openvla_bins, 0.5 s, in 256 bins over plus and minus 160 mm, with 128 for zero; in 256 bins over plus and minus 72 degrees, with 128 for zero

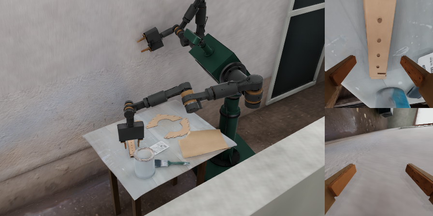R -148 -425 2138, -88 47 -7, -33 -71 -62, 72. L -173 215 1777, 0 83 56, 98 -12 18, 66. Camera 1224, 0 -83 -56

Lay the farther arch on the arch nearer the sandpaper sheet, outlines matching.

128 128 128 128 128 128 255 169 69 202 128 154 146 229
